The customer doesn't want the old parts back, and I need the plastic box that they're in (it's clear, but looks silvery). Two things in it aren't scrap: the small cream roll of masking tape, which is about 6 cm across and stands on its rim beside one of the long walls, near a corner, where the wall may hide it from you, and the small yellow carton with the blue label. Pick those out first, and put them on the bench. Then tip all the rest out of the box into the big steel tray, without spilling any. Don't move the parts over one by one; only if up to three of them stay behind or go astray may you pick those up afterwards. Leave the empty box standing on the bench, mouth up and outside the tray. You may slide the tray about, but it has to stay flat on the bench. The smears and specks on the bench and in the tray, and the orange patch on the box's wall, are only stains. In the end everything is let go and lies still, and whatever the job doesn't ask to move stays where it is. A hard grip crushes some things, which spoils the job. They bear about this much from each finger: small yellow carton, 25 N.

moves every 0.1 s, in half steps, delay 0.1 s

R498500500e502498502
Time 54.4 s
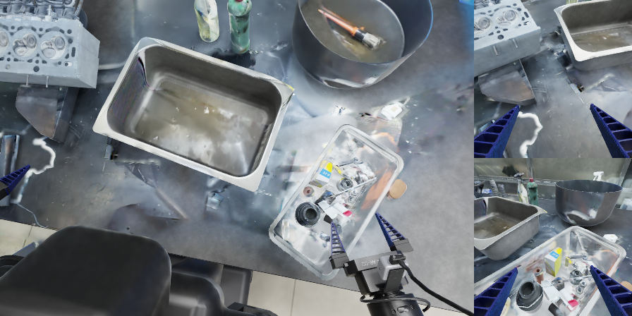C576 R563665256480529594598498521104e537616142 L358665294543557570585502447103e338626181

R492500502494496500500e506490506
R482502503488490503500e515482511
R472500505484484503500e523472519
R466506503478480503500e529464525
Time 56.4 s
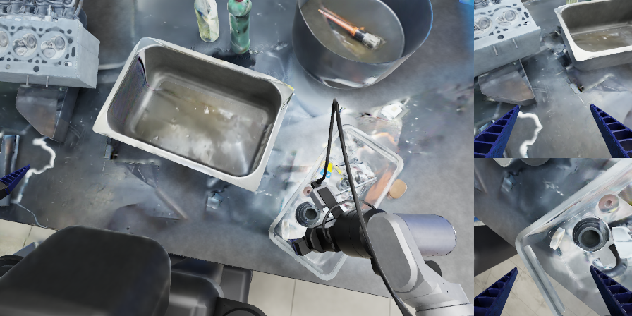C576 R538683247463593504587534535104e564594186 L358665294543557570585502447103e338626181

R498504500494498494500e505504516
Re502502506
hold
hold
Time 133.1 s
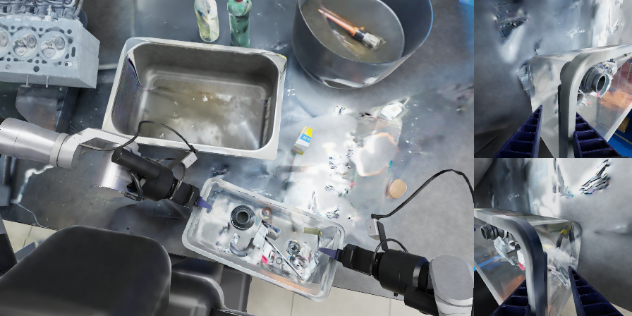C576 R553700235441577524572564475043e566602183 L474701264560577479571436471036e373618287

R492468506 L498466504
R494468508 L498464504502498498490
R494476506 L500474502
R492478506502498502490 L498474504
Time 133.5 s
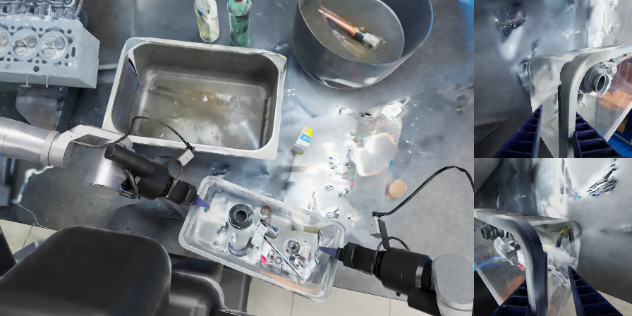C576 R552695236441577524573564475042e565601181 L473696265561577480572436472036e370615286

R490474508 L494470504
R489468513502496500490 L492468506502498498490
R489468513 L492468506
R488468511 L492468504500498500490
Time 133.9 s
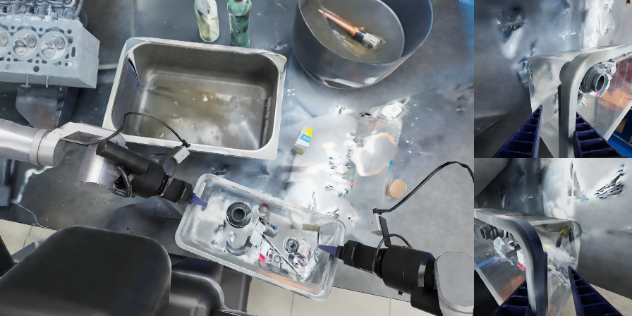C576 R551691238440577524573564476042e564600180 L471691266561577481572436472037e368613285

R489468513 L492468504
R489468515502496502490 L492470504502498500490
R491472512e498490504 L494474504
R487474513 L490476504500498498490
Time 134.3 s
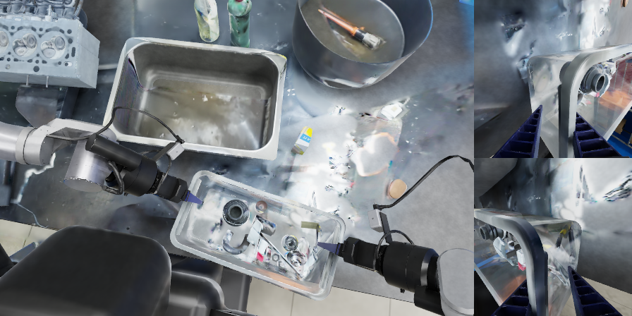C576 R549686239440577523573564477042e563599178 L469685267561577482572436473037e364610283

R483476515500496500490 L484478507500496498490
R481474517 L484476507
R483474517500496502490 L486476507500496500490
R483474517502496502490 L486476509
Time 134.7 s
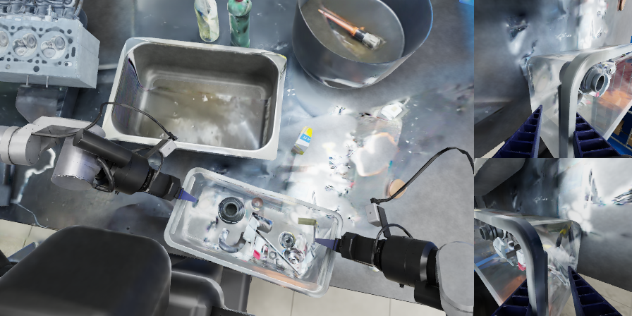C576 R546682242440577522574564478041e563598179 L466681268562577482573436475037e360608280

R481474519 L484476509
R481472519502494500490 L484476509502496500490
R485474517 L488478507
R483476515 L486478507
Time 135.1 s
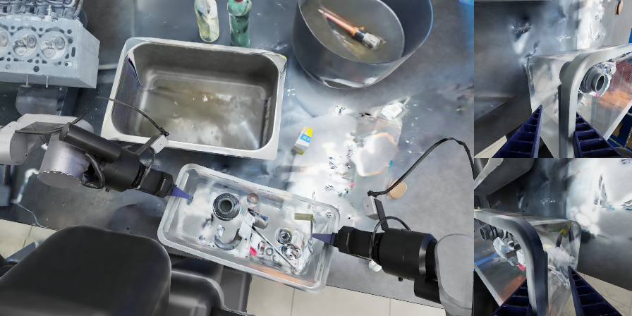C576 R544678245439577521574564480041e563598180 L463677269562577484573436476036e357606277

R481476517500496502490 L486478507500496498490
R481474519 L486476509
R481474517502496502490 L484476509
R481474517502496502490 L484476511502496500490
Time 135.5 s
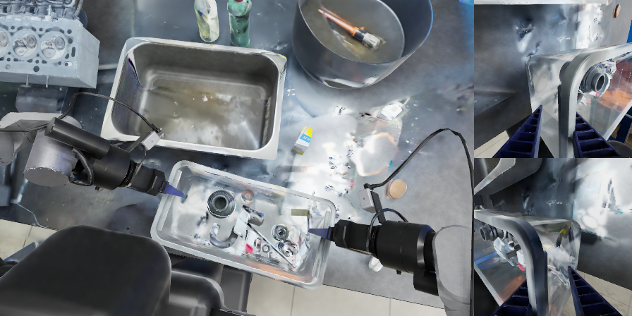C576 R541674248439577519574564481041e564597181 L460673270562577484573436477036e353605274

R481474519502494502490e501490514 L486476511
R481474519e501488514 L484476509502496500490
R483476515 L486480509
R481476515500496502490 L486480509500496498490
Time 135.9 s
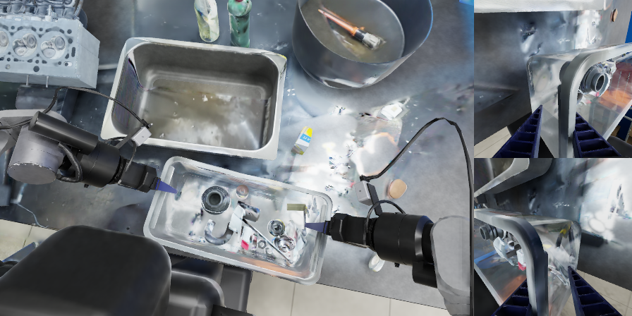C576 R538670251438577518575564483041e564596183 L456669271562577486574436479036e350603270

R481474517 L484478509e487480479
R481472519 L484476511502496500490e489478476
R481474519502496500490 L487476513
R479474517 L485476513502496500490
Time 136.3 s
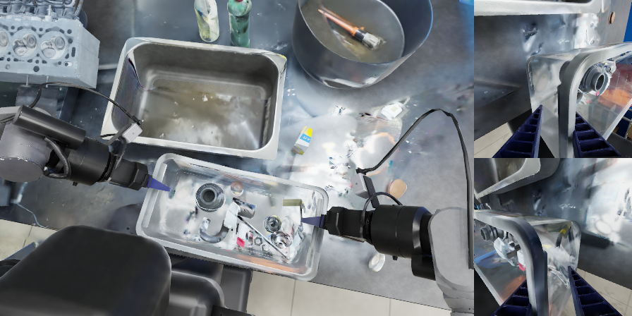C576 R535666254438577517575564484041e565596185 L453665272563577487574436480036e347600266

R479474517502494502490 L485476513500494498490
R481472517 L487474513
R483474517 L488478511
R489482513 L494486508
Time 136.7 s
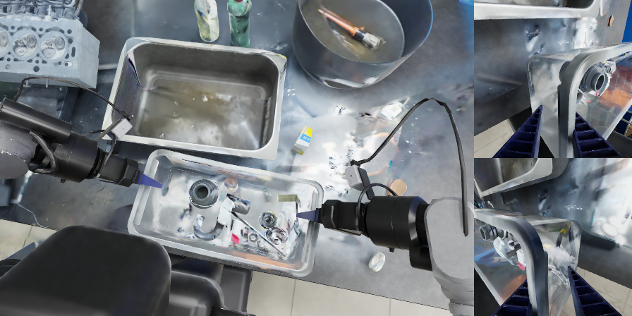C576 R532662257438577515575564486041e565597187 L450662274563577488575436482036e345599263

R494490506 L500492506
R496492504 L502494504
R496492504 L502494504
R496492504 L502496504
R496492504 L502496504
R496494502 L502496502
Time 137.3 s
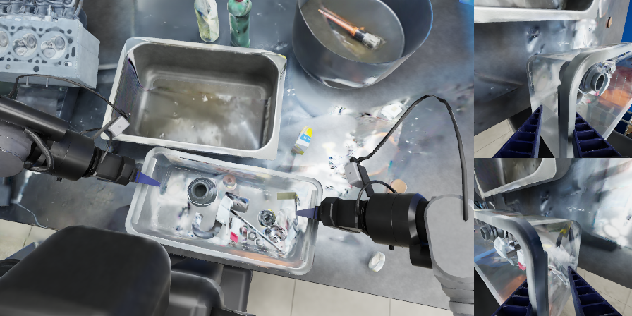C576 R532661257438577516575564486041e565597188 L449661274563577489575436482036e344599262

R496496502
R496496500
R496496500
R496498500
R496498500
R496498500
R496498500
R496498500
R496498500
R496498500
R496498500
R498492510 L502494510
R499486520 L505486520
R501482526 L507484526
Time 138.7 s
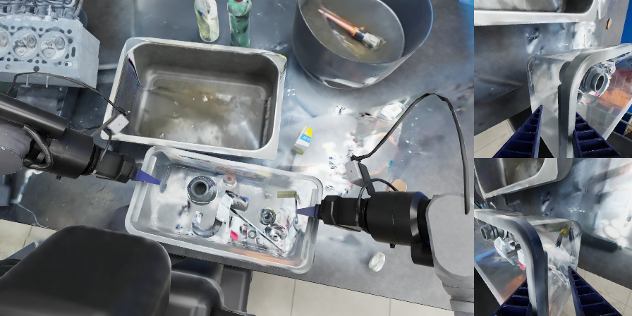C576 R532660259437576516575564486041e566597189 L449660276563577489575436482036e344599263

R503482526 L507484524
R501490518 L505490514
R497494518 L501492514502500500490
R493494522502498498490 L497492518e504490498
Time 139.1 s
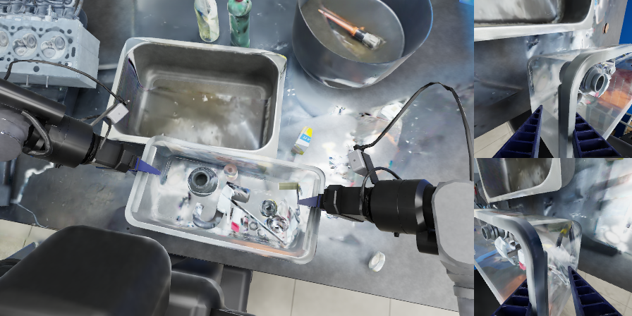C576 R532657263437576516575565486042e567598193 L450657280563577489575436482036e346599264

R493492528 L497490524504500500490e504490498
R493492528 L497492524
R493492528502498500490 L497492524502500498490
R493492528 L497492524502500498490
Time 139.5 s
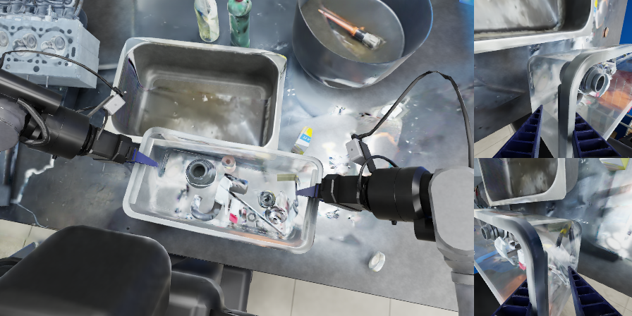C576 R531655269438576517575564488041e568598197 L448656285563577491575436482036e347598264

R493494528502498500490 L497492522
R495496522 L499492518502498500490
R491498522502498498490 L495494516
R487498527504498498490 L491496518504500498490
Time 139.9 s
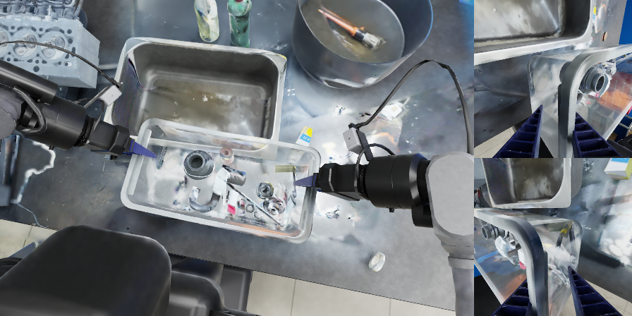C576 R530654273437576517575565489041e568599202 L447654290563577492575436482035e347598265

R485498529 L489496523
R487500529504498500490 L491498520504498498490
R487500529 L491496520
R485500531504498500490 L489496523504498500490
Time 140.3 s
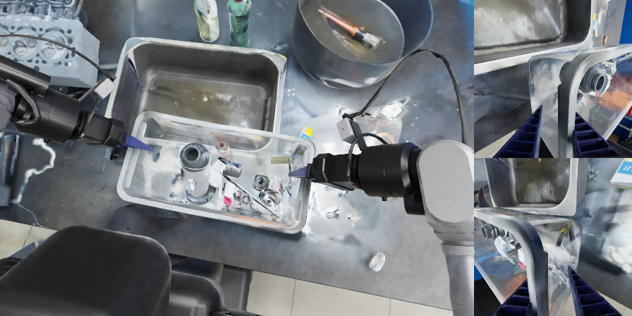C576 R527654279437576517576565491041e568600206 L445654294564577495575437481035e346598264

R485500529504498500490 L489498523
R487500525 L491498518504500498490
R487498525504500498490 L491500516
R487498527 L491498518502498498490
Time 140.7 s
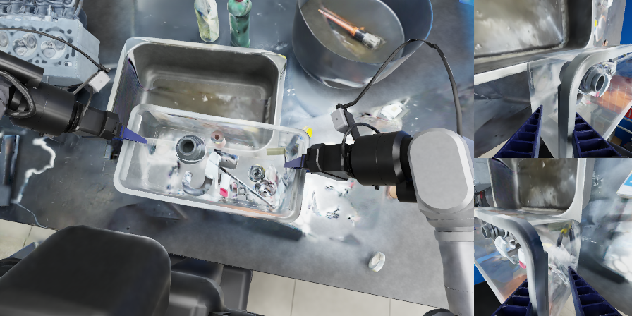C576 R525654284437576518576565493041e568601211 L442654298564577497575437480035e345598264

R487500529504498498490 L491498520502498500490
R485500531506498500490 L489498521504498500490
R485500531e493490520 L489498521
R485498529504498498490e491490522 L489500521502500498490
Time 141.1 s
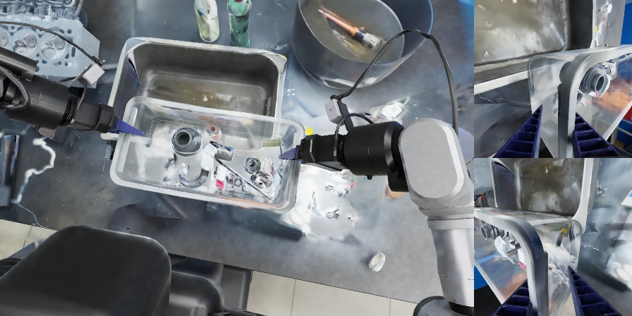C576 R522654289437575520576565495041e568601215 L439653303564577500575437479035e345599263

R485498529504498498490 L489500521502500498490
R489500525 L493500514
R489498525504498500490 L493498514502498500490
R487498529 L491498516
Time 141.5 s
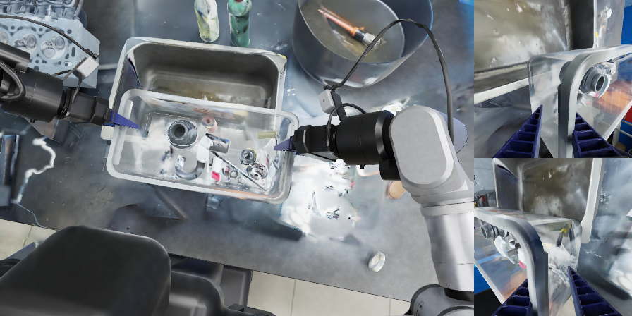C576 R520654294437575520577564497041e566600219 L437653307564576502575437479035e345599263

R485498531506498498490 L489498521504500498490
R485498531506498498490 L489500521
R485498529 L489500519502498498490
R485498531504500500490 L489498519
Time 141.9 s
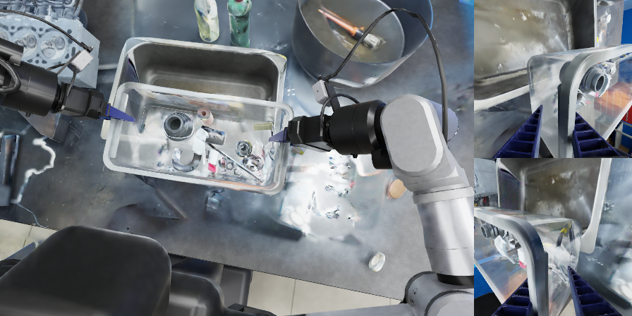C576 R517654299437575521577564500041e565601223 L434653311565576504575437478036e345600263

R485496531506500500490 L489498519502498500490
R489496527 L493498516
R489496527504498498490 L493500514502500498490
R487498529506498498490 L491500516504500498490
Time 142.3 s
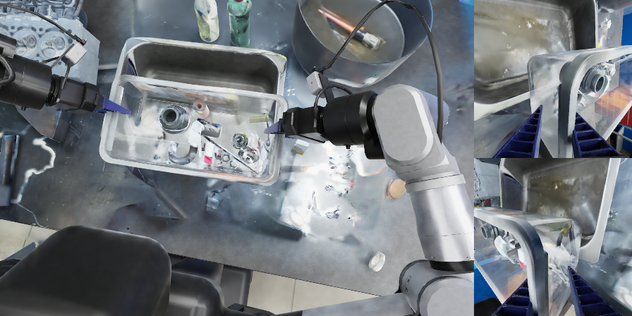C576 R515653304437575522577564502041e564601227 L431653316565576507575438478036e345600263

R487498531506498498490 L489500519
R487496531 L491498520502500500490
R487496531504498498490e485490523 L491498518502498500490
R487498531506498498490e485490521 L489500519
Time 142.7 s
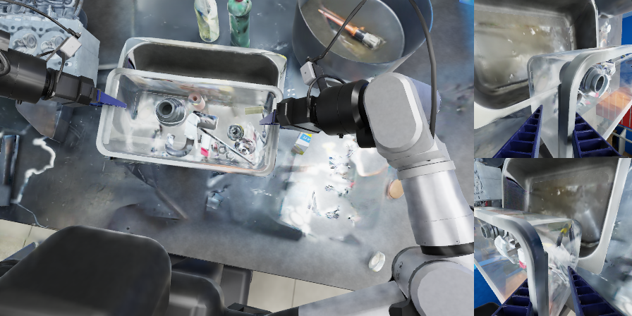C576 R512653309438575523577563504041e562601232 L429652320565575509575438477036e345600264

R485498531 L489502519504500498490
R489498525 L493502512
R491498526506500500490 L495500514504500500490
R491498528510498500490 L495500518506500500490
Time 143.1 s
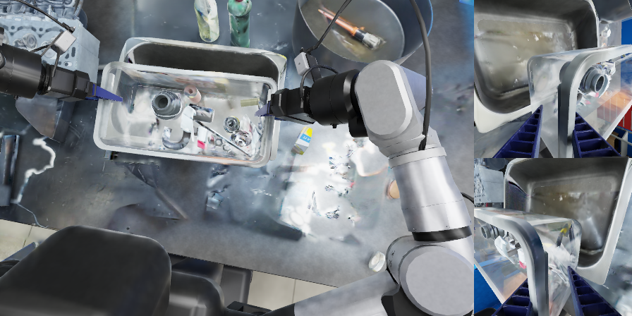C576 R510653314438574525577563506041e559600236 L426652324566575512575438476035e345601264

R491500532510498500490 L495500522508500500490
R491498532510498498490 L493500522508500498490
R489498532510500498490 L493500522508500498490
R491496532510500498490 L495500520508498500490
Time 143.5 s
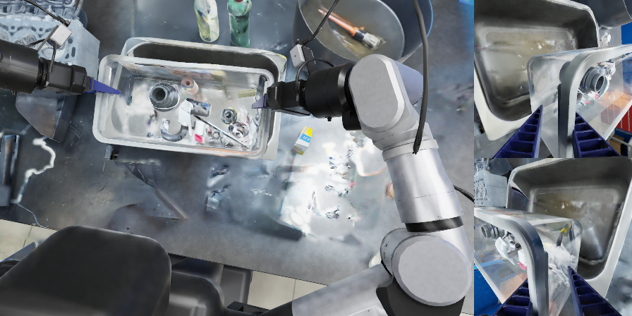C576 R508653320438573528578562511041e558601239 L424653329566574516575439473035e345601264

R491496532512498499490 L495498522508498500490
R495498522508498500490 L499498512
R497498522510500498490 L501500512508500498490
R497498528516500497490 L501500516512500497490
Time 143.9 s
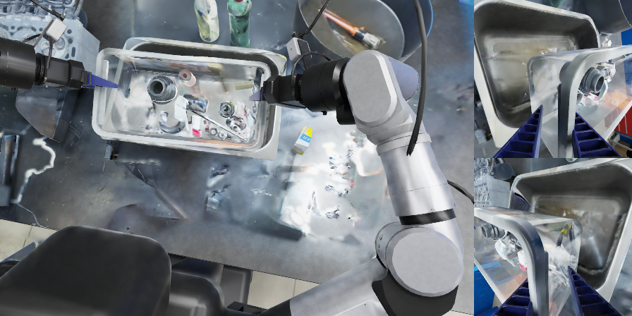C576 R507653324438572532578561515041e557602241 L423652333566572521575440471035e344602264

R497498532518498497490 L501500520516500499490
R499500532518498497490 L503500520516500499490
R499498530516498499490 L503500516514500499490
R499500528516498499490 L503502514514500499490
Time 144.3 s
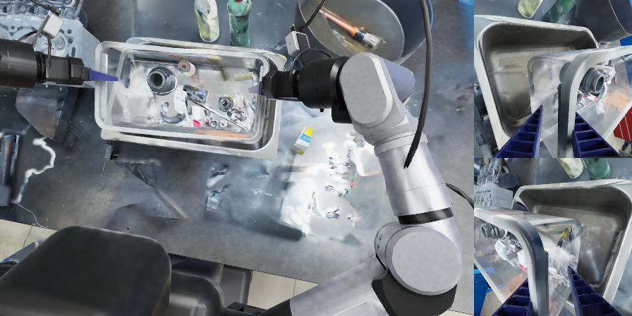C576 R506653330438568539578558522041e557603241 L422652338566569530575443465035e343602263

R501498530520498497490 L505500518518500499490
R501498532522500497490 L505500520520500499490
R503498526518500497490 L507502516516502499490
R503498526518498497490 L507504514516502499490
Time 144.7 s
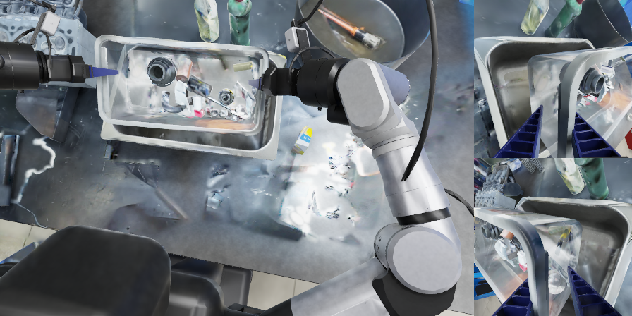C576 R506653336438563547578554530041e558604241 L422651343566564539575447459035e342602261

R503498530522498497490 L509502518520500499490
R503498532524498499490 L507502518522500499490
R503498522518498499490 L506504510516502499490
R501496522518498497490 L507504512516502499490
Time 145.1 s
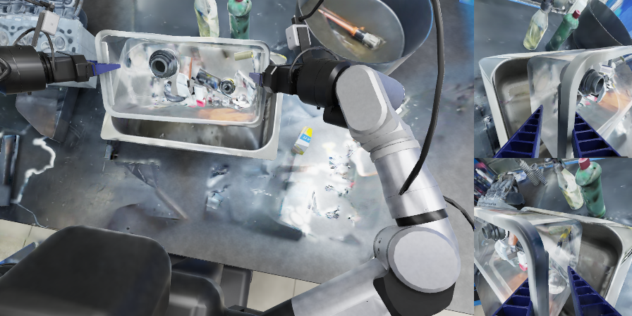C576 R507653342438557554578549538040e559607240 L423651348567557548574453453035e341603260

R501494528522498497490 L507502518520500499490
R501496530524498497490 L505502518522500499490
R499498518516500499490 L504504510514500501490
R499496520520500499490 L505504512518500501490
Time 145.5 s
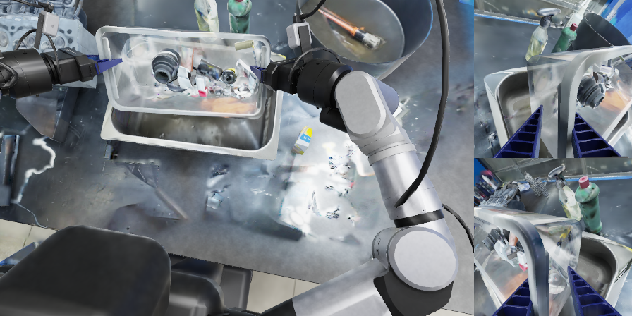C576 R508652347438549561579542545040e560609240 L424651352567549556574459447035e340604260

R503494526530498497490e506510494 L507500516526500499490
R501494522524498497490e504506496 L507502512522502499490
R501502516524498495490 L506508508522502501490
R503498522534498497490 L509500516532500501490
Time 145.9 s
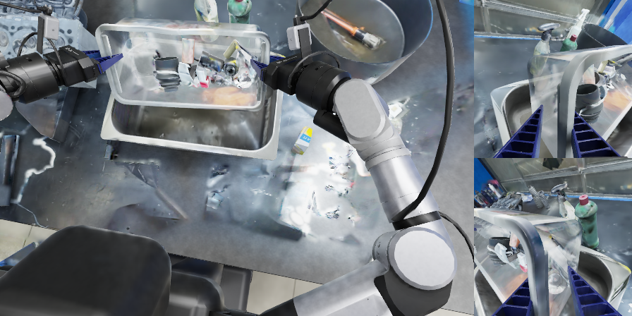C576 R508651351438538568578534552041e561612239 L424650356567539564575468442034e339606259

R503496520538500496490 L509502514536502498490
R501498518536500496490 L506504510536502498490
R501496514536500496490 L506502508536502498490
R503496512538500498490e504546494 L508500506536502500490
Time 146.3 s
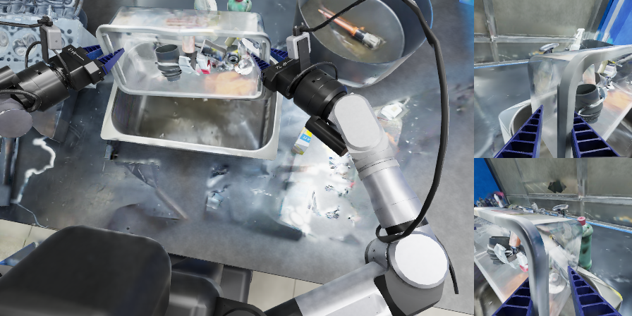C576 R508650356438521576579517559041e563622237 L424649360567520572575483436034e339609261

R500496504536500498490 L508500498534502501490
R500498498534500497490 L506498492532502501490
R500498492532500497490 L505498486532502501490
R499496488532500497490 L505496484532502501490
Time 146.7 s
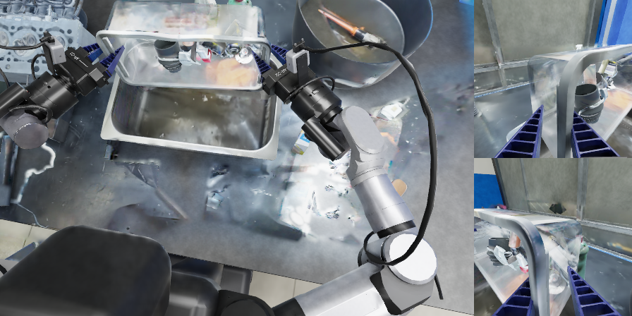C576 R509648357439501579579502561040e564629236 L424648360566501575575499434033e340613263

R497496484532498497490 L505496480532502501490
R495496478532498497490 L505498476530502501490
R495496472532498495490 L503496472530502501490
R493494468530498495490 L503496468530502501490
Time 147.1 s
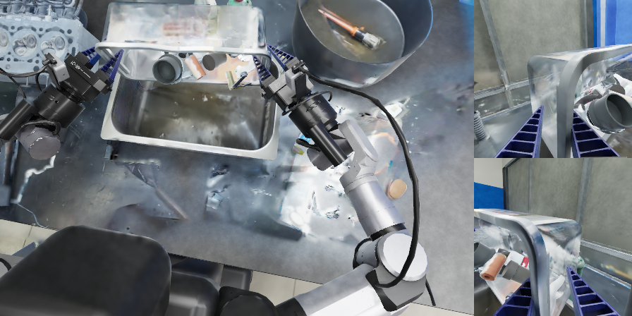C576 R509646354439483578579487559039e564635234 L424646357566483573575513435034e340617265

R493498476520498497490 L503502476518502501490
R493500478516498497490 L501502478516502503490
R493494472522498495490e500504498 L501494472522502503490
R493498474520498495490 L503498474520502503490
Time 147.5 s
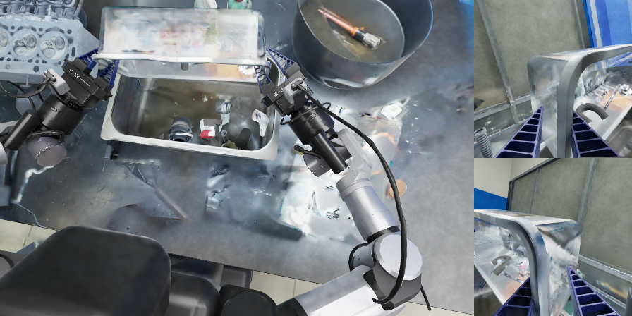C576 R508643349439471574579477556039e563638233 L424643353566471569575523438034e341621265

R493500474518498495490 L503500474516502503490
R493496472518498495490 L503494472518502503490
R493494472518500495490e500494502 L503494470518502501490
R493500480512500495490e500484506 L503500480512502501490
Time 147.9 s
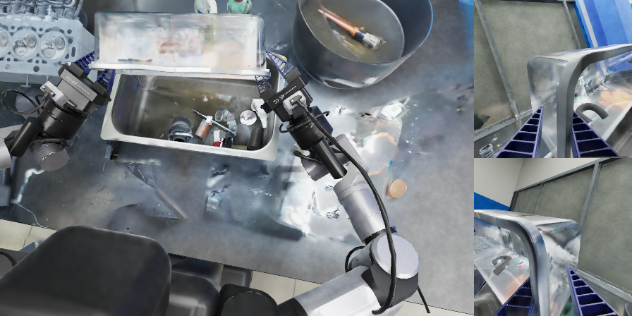C576 R508640345439461569580470552038e563639233 L423640348566461564575531442034e341623266

R493502480512498493490 L503500480510502504490
R493496474516498493490 L503494476516502503490
R491494472518498493490 L503492472518502503490
R493500478514498493490e498490508 L503498478512502503490
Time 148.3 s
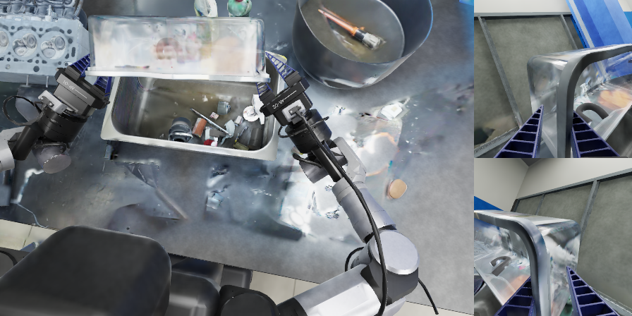C576 R507636341439454565580464548038e563638234 L423636344566453559575537446034e341624266

R493498480512498493490e499482512 L503494482512500503490
R493492480514498493490 L505490480512500503490
R493488478516498493490 L505486478514502503490
R491490478516498493490 L503486478514502501490
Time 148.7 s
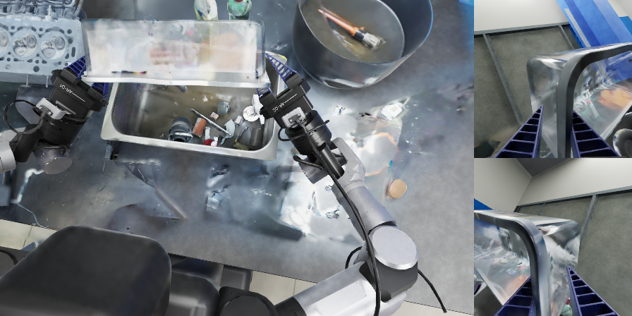C576 R507632338439448560579459545038e563636235 L423633341565448555576542450034e341625266

R491498484510498494490e498482510 L503494486508502502490
R493498482510500496490e499478512 L503496486508502504490
R491492478512498493490 L503490480512502503490
R491488476514498493490 L503486478514500503490
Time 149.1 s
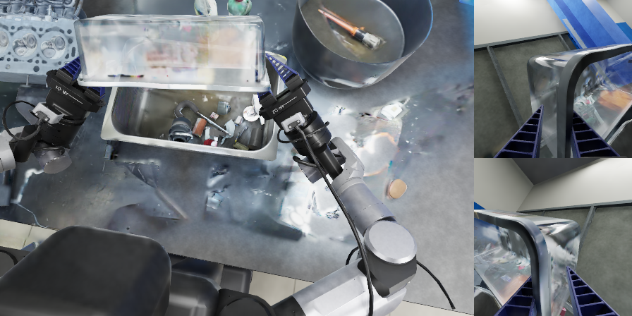C576 R507629335439442555580455540037e562635237 L422629338565443550576546454034e341625266

R493488476516498493490 L505486478516500503490
R493498484510498494490 L505494484510502504490
R494510492502498494490 L506504494
R494514494 L506508496
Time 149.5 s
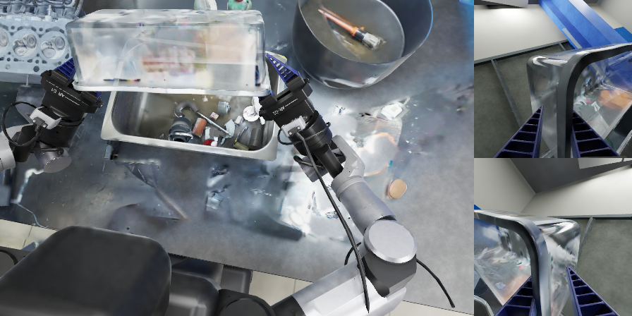C576 R507625332439438550579451536037e562634237 L422625335565439545576550458034e341625266

R494514494 L506508496
R494514494 L506508496
R494514494 L506508496
R494512496 L506508498
R494510498 L504508498
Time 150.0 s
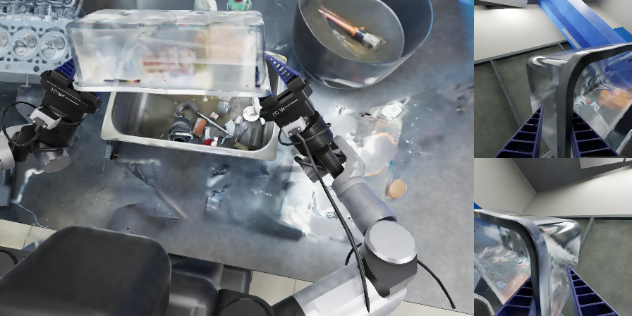C576 R507625332438439550579450536038e562634237 L422625335565439545576550458034e341625266

R494506498 L504506498
R494504498 L504504498
R496502498 L504502498
R496502498 L504502498
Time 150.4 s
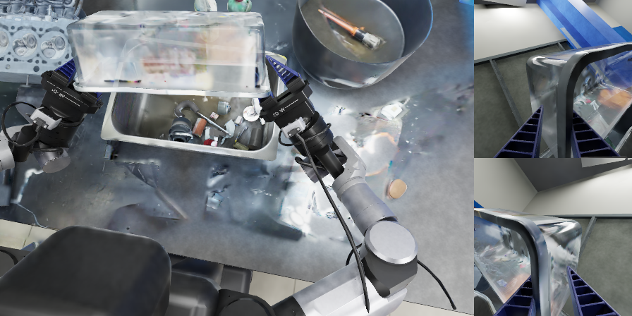C576 R507626332437440550578449537039e563634236 L422626335566440545575551458034e341624265

R496502498 L504502498
R496502498 L504502498
R496502498 L504502498
R496502498 L504502498
R496502498 L504500498
R496500498
R496500498
R496500498
R496502500492500500490 L504502500492502500490
R496504500484500501490 L504504504482502501490
R496506502472500503490 L504504506472502501490
R494506502466500503490 L504504508464502502490
R494504500464500506490 L504504506462504500490
